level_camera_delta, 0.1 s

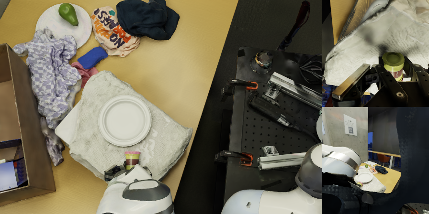R -94 1102 145, 5 86 50, -100 3 6, 40. Camera 1274, 0 96 29, 100 0 0

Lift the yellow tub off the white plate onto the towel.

R496497503504500502461
